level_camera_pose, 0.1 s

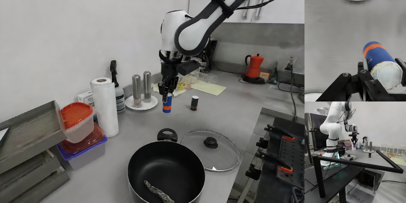R 71 324 629, -2 100 -1, -60 -2 -80, 41. Camera 523, 0 48 88, 100 -1 0
R518581407498600499440498420041

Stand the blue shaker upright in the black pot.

R522579395500600499438499422001
